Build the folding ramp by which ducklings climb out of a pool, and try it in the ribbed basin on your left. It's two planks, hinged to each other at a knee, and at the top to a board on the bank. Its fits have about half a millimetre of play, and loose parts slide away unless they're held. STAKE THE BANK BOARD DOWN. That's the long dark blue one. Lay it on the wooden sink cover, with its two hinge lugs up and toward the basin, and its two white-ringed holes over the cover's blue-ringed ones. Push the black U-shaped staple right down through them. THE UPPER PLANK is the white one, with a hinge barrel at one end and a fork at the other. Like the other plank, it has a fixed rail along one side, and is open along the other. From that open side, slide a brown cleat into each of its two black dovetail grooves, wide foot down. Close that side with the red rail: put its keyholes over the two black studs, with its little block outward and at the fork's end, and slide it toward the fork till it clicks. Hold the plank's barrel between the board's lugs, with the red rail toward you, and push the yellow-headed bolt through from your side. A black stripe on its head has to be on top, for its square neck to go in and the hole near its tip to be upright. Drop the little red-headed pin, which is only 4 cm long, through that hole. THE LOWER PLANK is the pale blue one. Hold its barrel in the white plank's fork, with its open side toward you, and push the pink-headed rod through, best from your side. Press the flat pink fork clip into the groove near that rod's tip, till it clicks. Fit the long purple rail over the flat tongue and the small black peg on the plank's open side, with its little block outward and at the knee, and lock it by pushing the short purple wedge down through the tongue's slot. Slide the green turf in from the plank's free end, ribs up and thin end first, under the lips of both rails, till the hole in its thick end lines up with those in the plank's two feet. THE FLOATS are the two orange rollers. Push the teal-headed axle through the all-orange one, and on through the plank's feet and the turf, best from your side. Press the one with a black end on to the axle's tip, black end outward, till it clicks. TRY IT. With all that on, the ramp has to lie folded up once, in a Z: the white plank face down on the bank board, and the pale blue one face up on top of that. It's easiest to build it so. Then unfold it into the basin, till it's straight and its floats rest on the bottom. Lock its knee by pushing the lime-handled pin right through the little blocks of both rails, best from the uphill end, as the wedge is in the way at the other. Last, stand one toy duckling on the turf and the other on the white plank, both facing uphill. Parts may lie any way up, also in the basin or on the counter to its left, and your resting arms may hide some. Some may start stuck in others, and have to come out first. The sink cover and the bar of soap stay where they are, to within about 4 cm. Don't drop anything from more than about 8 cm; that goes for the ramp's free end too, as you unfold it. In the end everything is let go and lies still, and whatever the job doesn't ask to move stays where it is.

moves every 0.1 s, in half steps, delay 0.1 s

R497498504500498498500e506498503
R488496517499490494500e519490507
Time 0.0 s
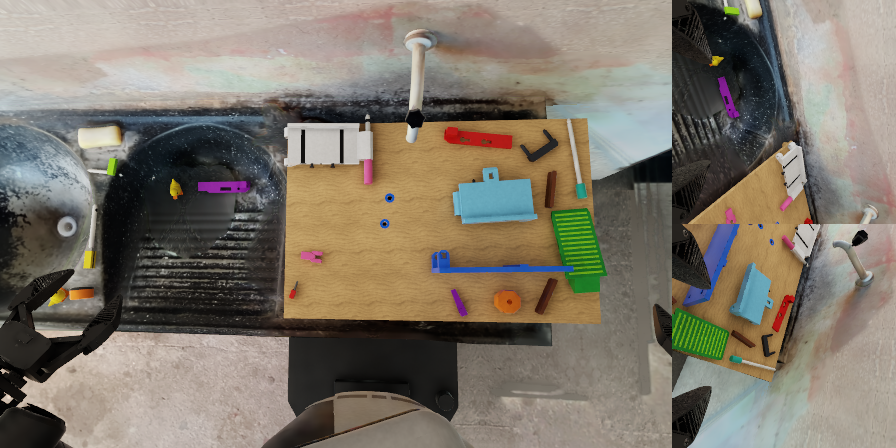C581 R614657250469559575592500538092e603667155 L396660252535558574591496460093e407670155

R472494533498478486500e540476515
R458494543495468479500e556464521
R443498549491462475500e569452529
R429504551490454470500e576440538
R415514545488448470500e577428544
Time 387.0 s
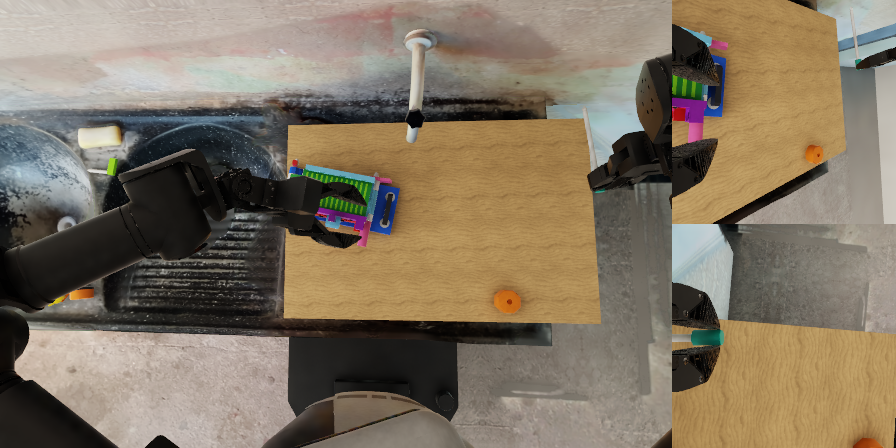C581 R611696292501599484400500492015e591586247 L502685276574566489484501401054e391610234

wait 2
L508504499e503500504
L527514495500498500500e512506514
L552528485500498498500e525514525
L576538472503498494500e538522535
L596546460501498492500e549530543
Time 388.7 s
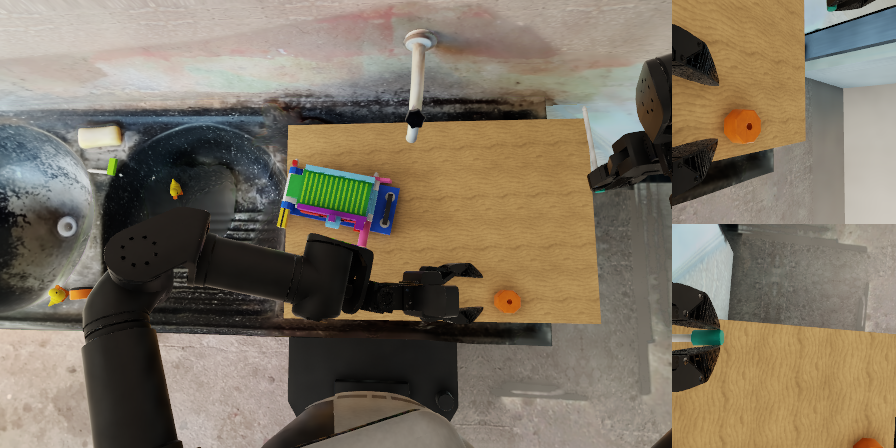C581 R611696292501599484400500492015e591586247 L562706241585552500499502400054e427635252

L512500483e510510499
L504500497
hold
hold
hold
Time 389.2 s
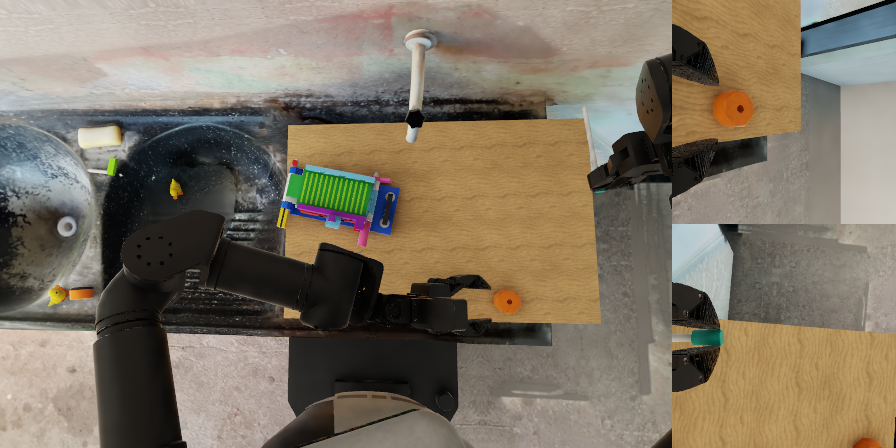C581 R611696292501599484400500492015e591586247 L563706239586552500498502400054e431637252

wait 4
L510504501500500500506
L520510503500500502506
L526512501499502504505
L526510503
L526510501
L526514499
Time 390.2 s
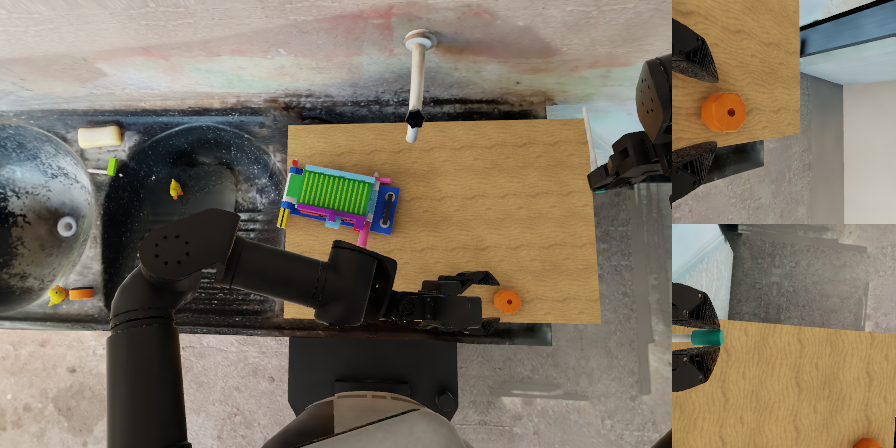C581 R611696292501599484400500492015e591586247 L569709240585553499498502400060e436639253

L516510498
L514508498e509522493
L516510498e509526491
L513506496
L504500499
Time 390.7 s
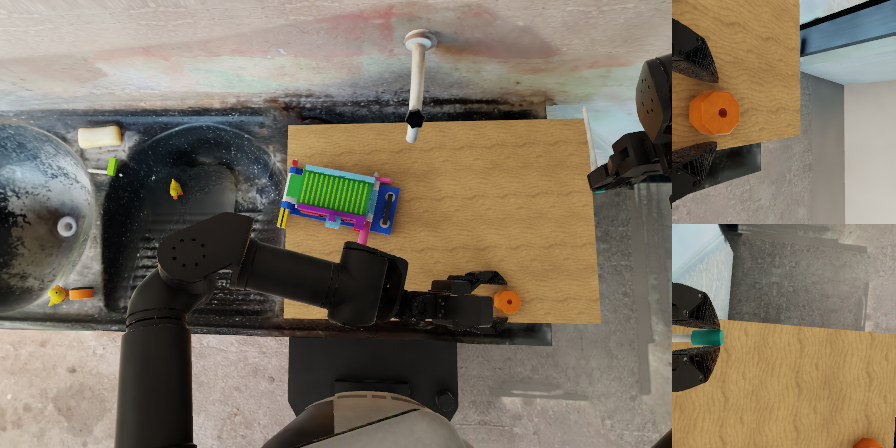C581 R611696292501599484400500492015e591586247 L573711239585553499498502400060e439642252

L500498500500502502460
L500500500500502502460
L502498500500500500460
L500500500500500500460
L500500498500500500460
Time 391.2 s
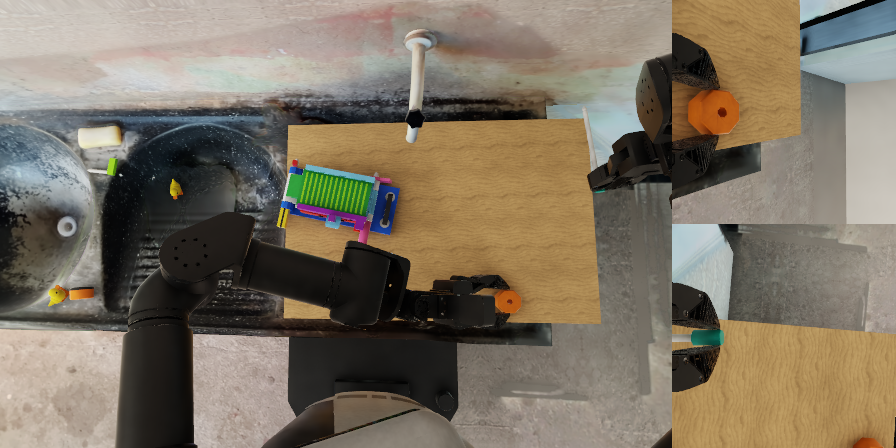C581 R611696292501599484400500492015e591586247 L573712239584554499497502400044e440642252

L500498498500500500460
L500488498
L500478500
L501456504
L499440504e487482506
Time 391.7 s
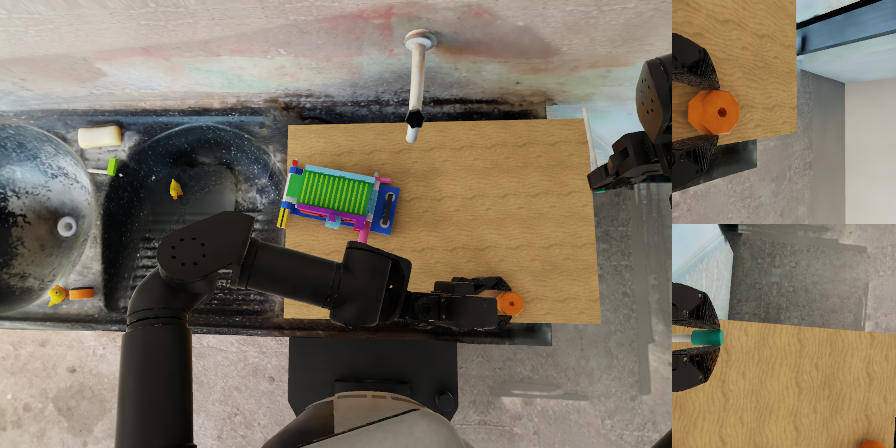C581 R611696292501599484400500492015e591586247 L573708239584554498497501400044e440640253

L501428504e487478506
L501426504
L501456506
L499484506
L498502502
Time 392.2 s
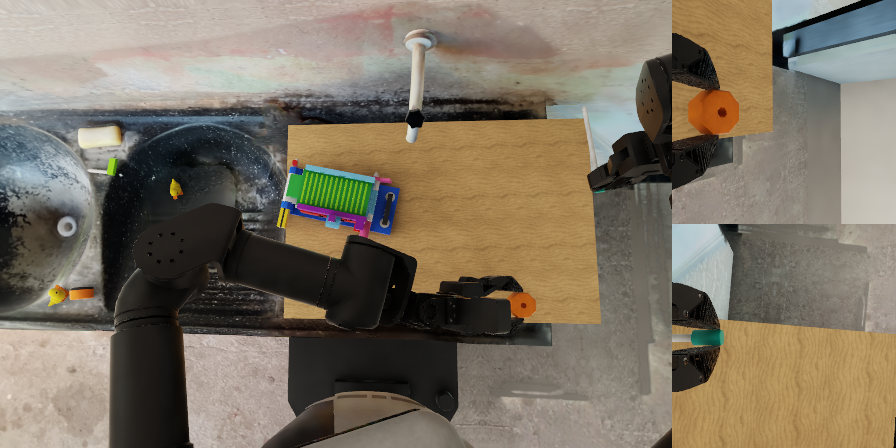C581 R611696292501599484400500492015e591586247 L574695239584554498497502400044e438636254

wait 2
L494502503498500500490e494500499
L483504510490500501490e480500497
L467508518480498501490e464500495
L453504532470496500490e449498491
L440498541464496497490e435498485
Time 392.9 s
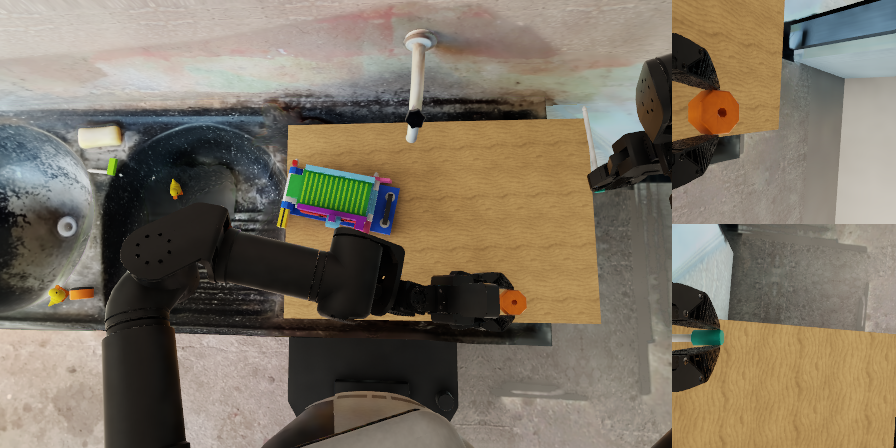C581 R611696292501599484400500492015e591586247 L569696240584554492497490401044e433635253

L429486551460494495490e424496480
L422470554457492490490e419494473
L417452562456490482490e416490467
L410440569459488476490e414488460
L404430574463486475490e417488457
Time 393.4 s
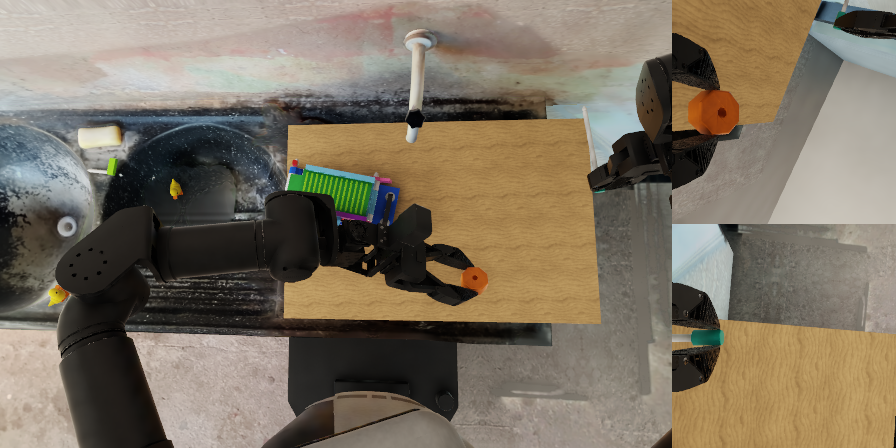C581 R611696292501599484400500492015e591586247 L548686252590535475496450414044e412633246

L402422574467486472490e423486454
L402418572474486470490e432486453
L405426564480488471490e441488456
L416434556485490474490e455488462
L434452542490490483490e466490469
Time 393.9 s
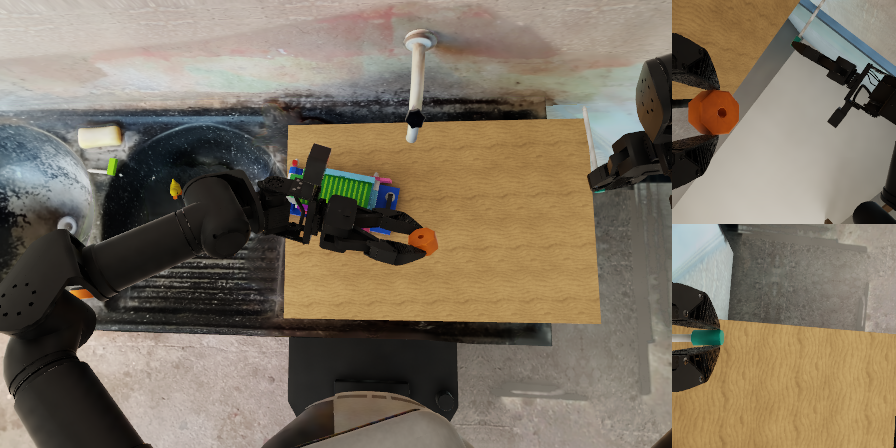C581 R611696292501599484400500492015e591586247 L524666267598504479487432427044e397631236

L460470525495494489490e478494481
L483486510e491498493
L496496503
hold
hold
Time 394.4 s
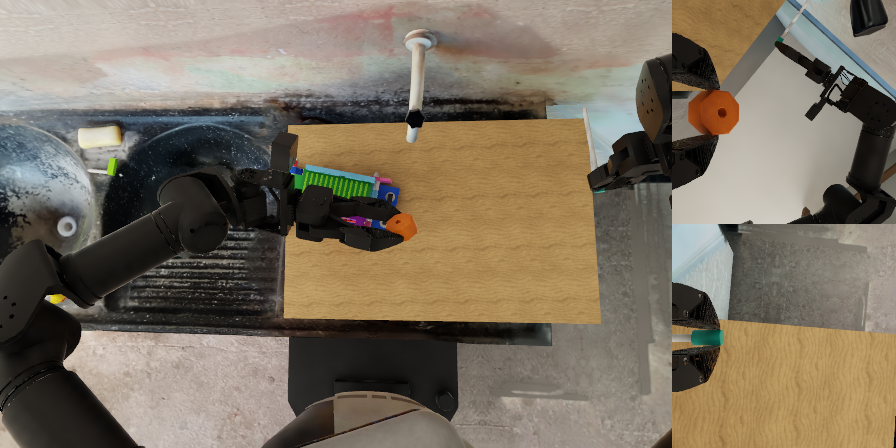C581 R611696292501599484400500492015e591586247 L519662270598500481486432428044e393630233

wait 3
L489502511498500500490e500500500
L462506531490500497490e500502500
L426506557481500493490e500502500
L400500574473496490490e500502500
L389488578474494486490e500500500
L398482567478494485490e502502500
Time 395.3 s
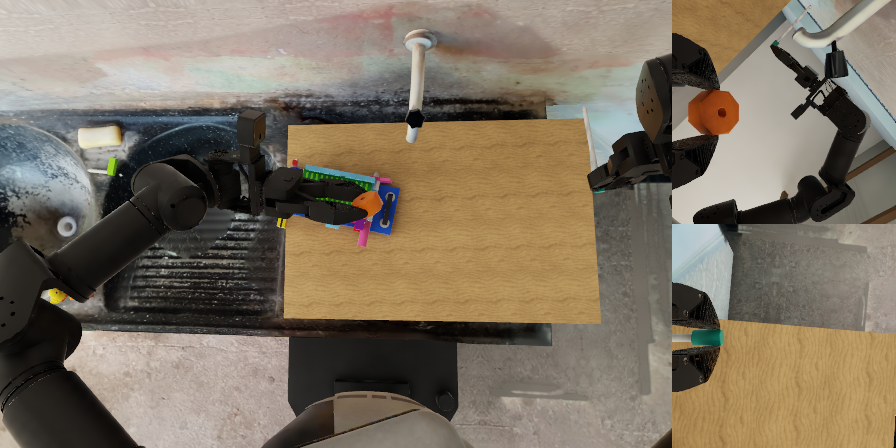C581 R611696292501599484400500492015e591586247 L502661281598489482480423440044e393630233

L431486545487494490490e502502500
L473496519494498497490e502500500
L496500503
hold
L504500499
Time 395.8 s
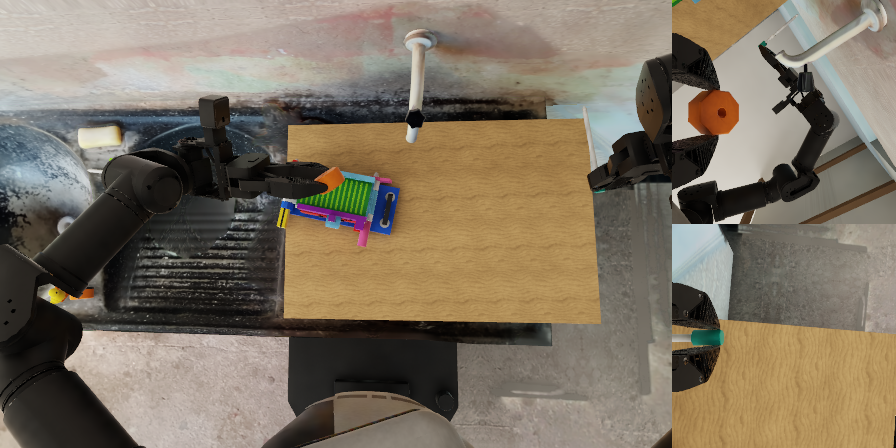C581 R611696292501599484400500492015e591586247 L490659289597482486477419446044e393630233

hold
hold
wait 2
R492498501500498502490e500496498
R470494500503494506490e501480492
R438486496507490509490e502458482
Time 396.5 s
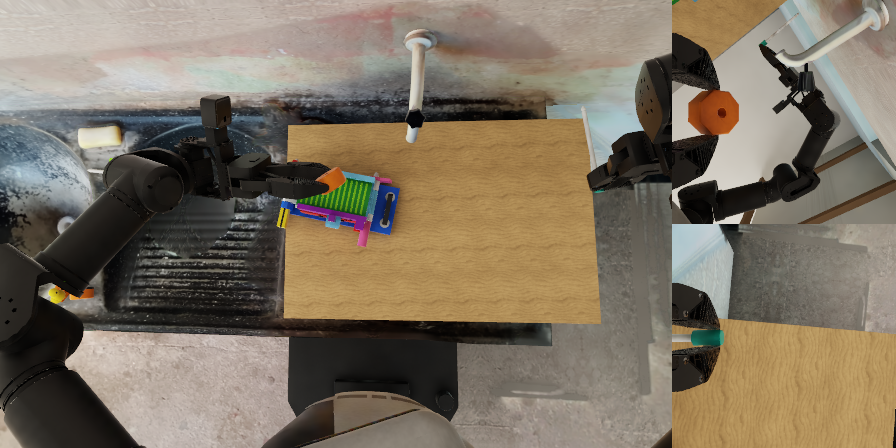C581 R608696292500599484401498490015e591584246 L491659289597482485477419446044e393630233

R416476493509486511490e502444472
R403470487508486513490e502440466
R398466480510486513490e503438462
R406468476511486511490e503442460
R427472474509490509490e502454466
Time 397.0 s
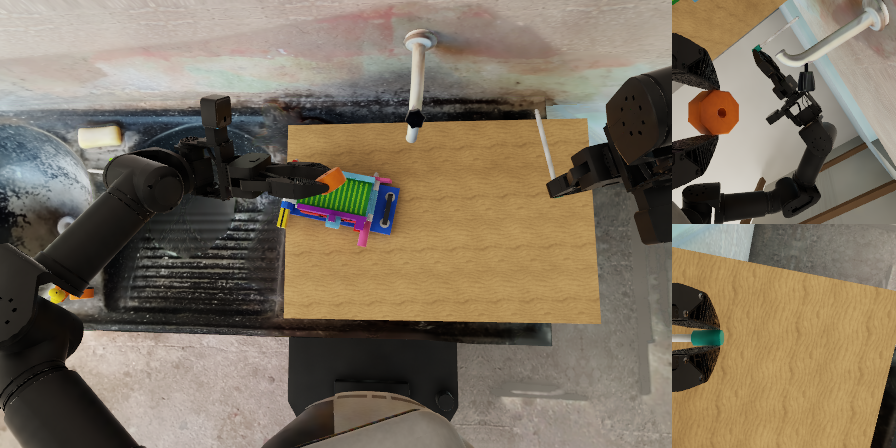C581 R585689287492599492403490478015e591572239 L491659289597482485477419446044e393630233

R454482482505494507490e503472478
R483492494e501490490
R496498501
R497500504
R497500504
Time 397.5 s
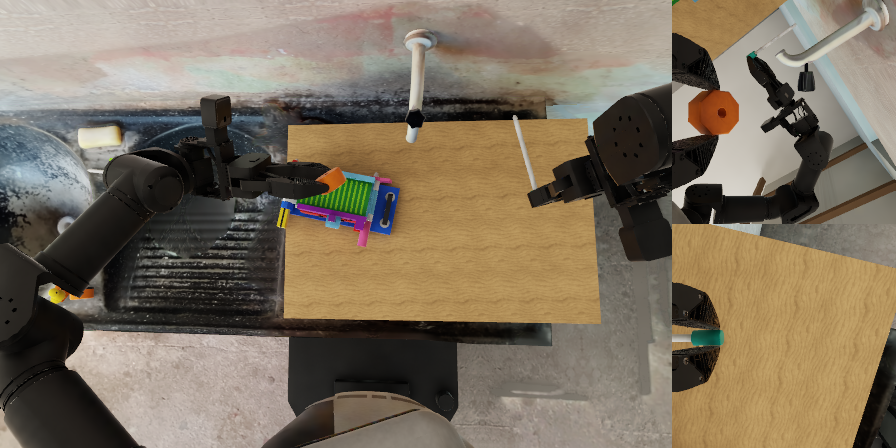C581 R580687285489599493404488475016e592567235 L491659289597482485477419446044e393630233

R497500504
R497500504
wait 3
R486502498500498502490e500500500
R449510491503492506490e502500498
R398516480507486511490e507500495
R356512461508480517490e511500493
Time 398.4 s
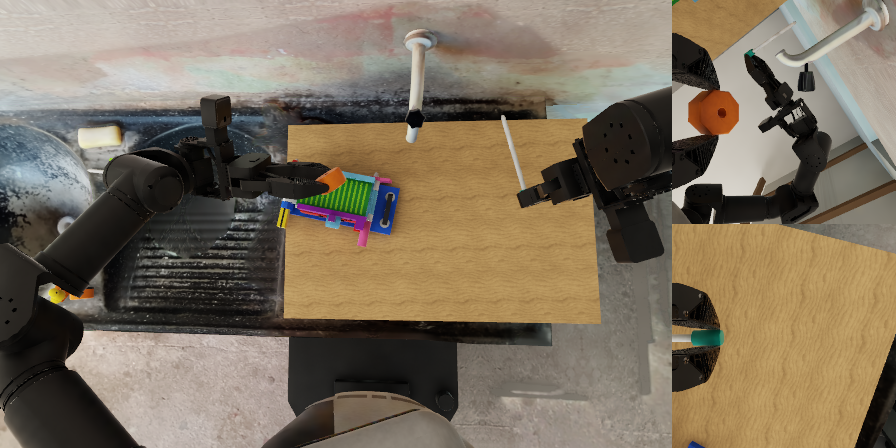C581 R572689284487599495405486471015e592567235 L491659289597482485477419446044e393630233

R325500447509476521490e513498490
R318486430511476522490e516498488
R321470416513476522490e518498486
R341460402512478518490e518498486
R370456400512480516490e516498486
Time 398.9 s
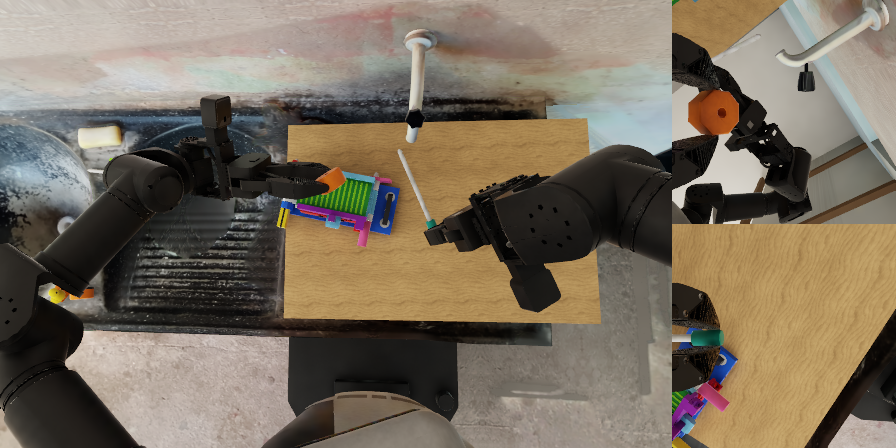C581 R530686269470595503416475452015e596566232 L491659289597482485477419446044e393630233

R403458411511484511490e514498486
R437466427509488507490e511498489
R464478455505492505490e507498493
R486492480e502500498
R496498497
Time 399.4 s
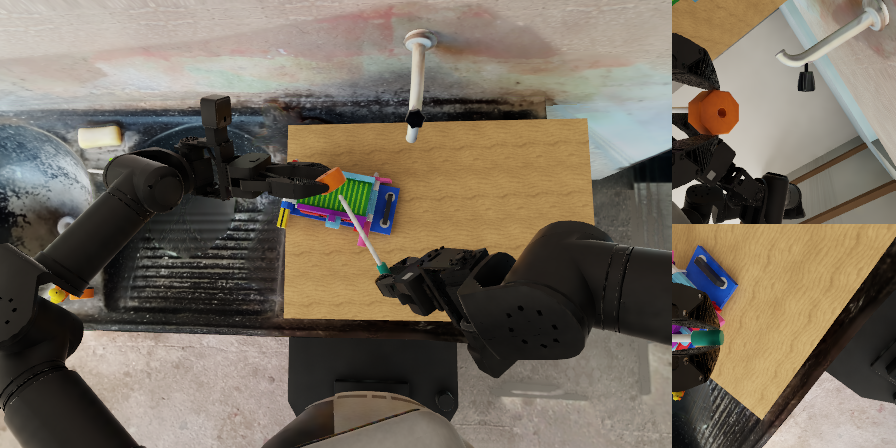C581 R511678252463593506423473442016e599566230 L491659289597482485477419446044e393630233

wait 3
L500500498
L501502496
L501502496
L501504496502498500490
L501504496
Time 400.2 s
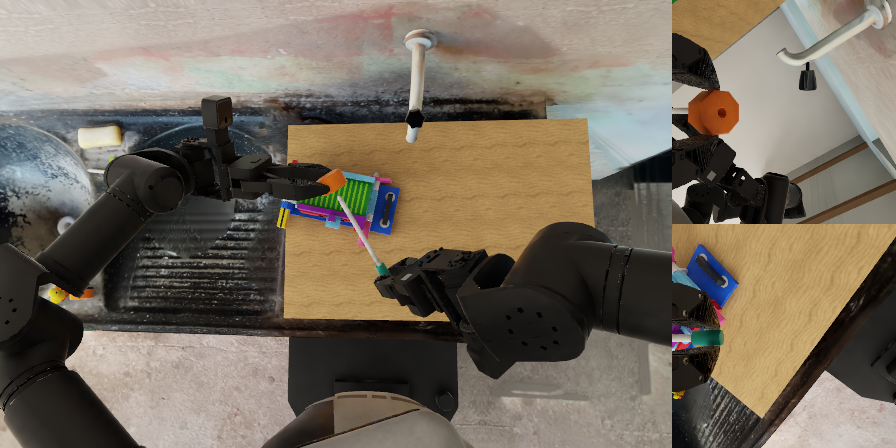C581 R511678252463593506423473442016e599566230 L491659288597482485477419446044e393630233

L499504496
L498504498
L501504496
L501504496
L501502496
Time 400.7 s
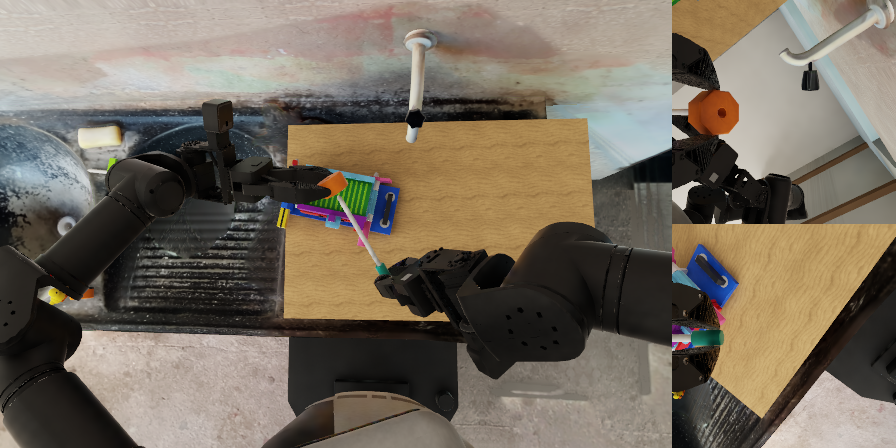C581 R511678252463593506423473442016e599566230 L492659287597482485477419445044e393630232

L501502496
L501504496
L500504498
L500504498
L501504496
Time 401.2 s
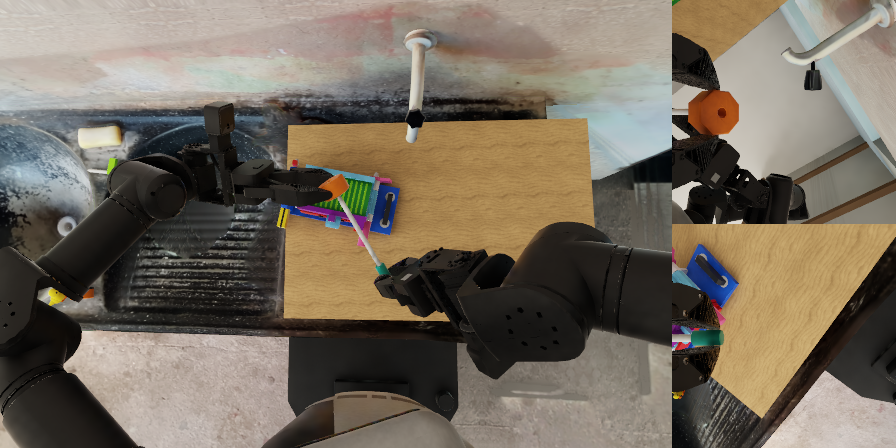C581 R511678252463593506423473442016e599566230 L492660286597482485477419445044e392631232

L501504496
L501504496
L501502496
L501502496
L501504496
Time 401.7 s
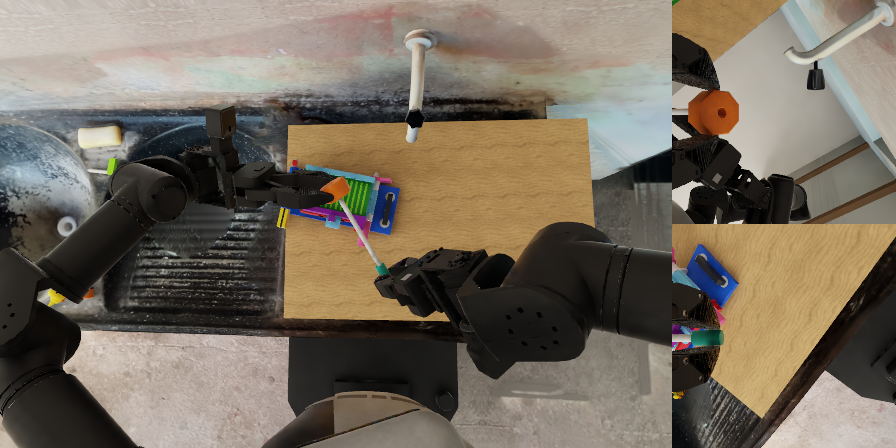C581 R511678252463593506423473442016e599566230 L493660285597482485477420445044e392631231

L501504496
L501504496
L503502496
L503502494
L501502496
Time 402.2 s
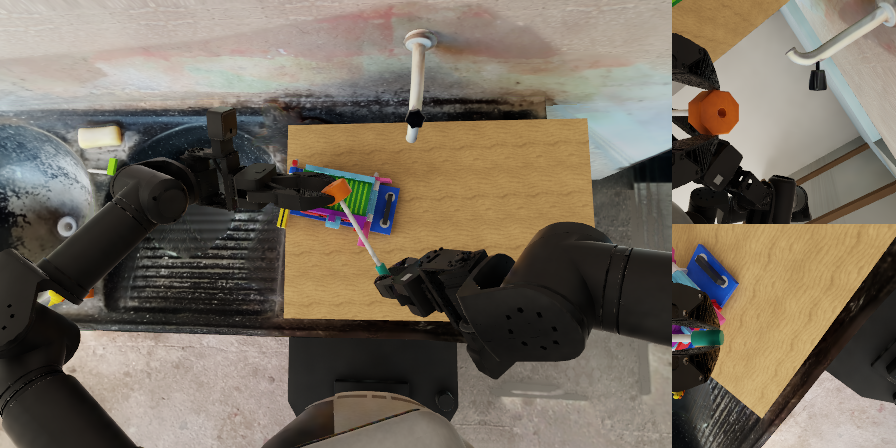C581 R511678252463593506423473442016e599566230 L493661284597482485477419445044e392631231

hold
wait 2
L505506491
L511510481
L513512476
L513512476
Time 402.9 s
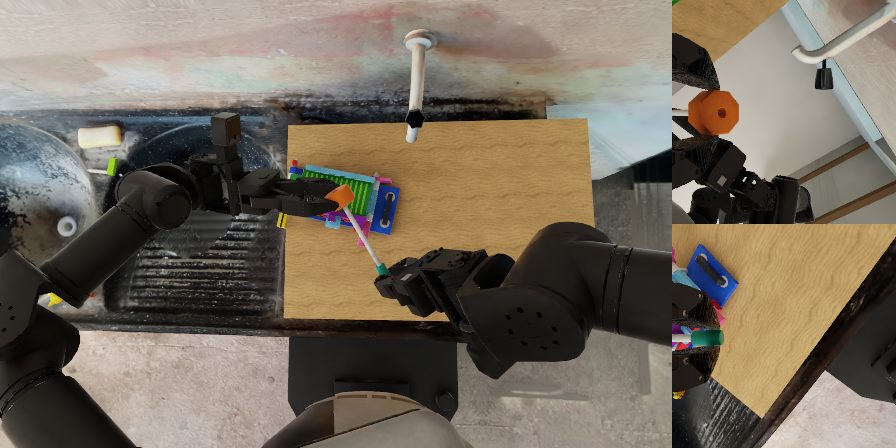C581 R511678252463593506423473442016e599566230 L495662282597482485477420445044e391632230

L513512476
L511512477
R497498504 L514512472
R497496508 L518516468
R497496510 L521518462
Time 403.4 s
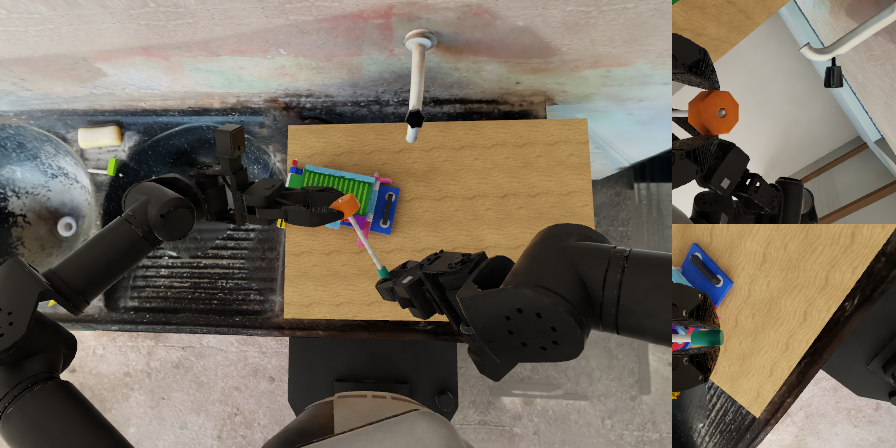C581 R511679251463593505423473442016e599566230 L497664278597482487478420444044e390633228

R497496510 L519520464
L513514476
L511510481
L511510479
L511512477500498498490
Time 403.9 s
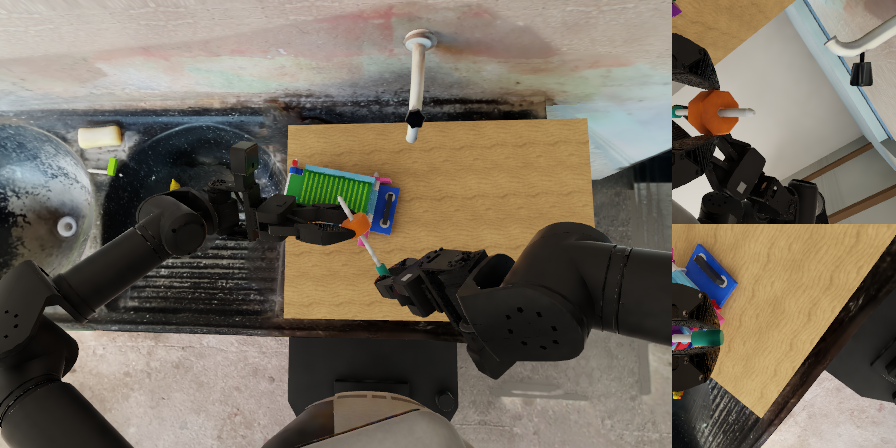C581 R511678252463593506423473442015e599566230 L501667271597482486477420445044e389635226

L511514475
L511514475
L511512479
L509510481
L506508485
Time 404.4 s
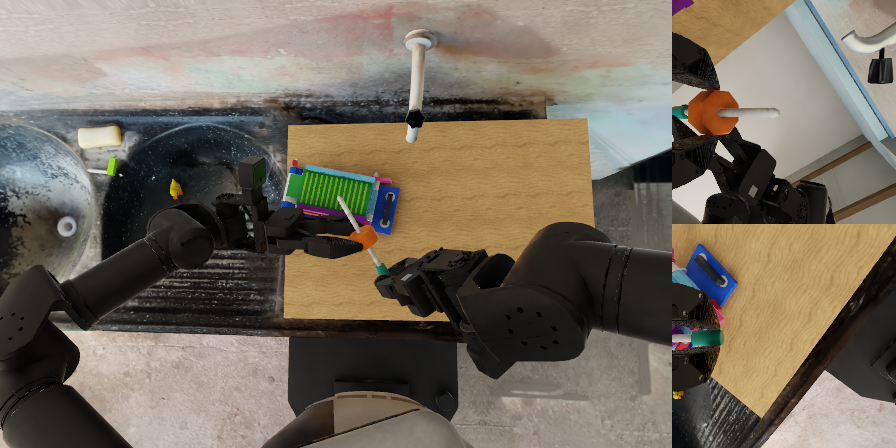C581 R511678252463593506423473442015e599566230 L504670266597481487477420445044e388636224

L506508487
L506508485
L506508485
L506508487
L506508487
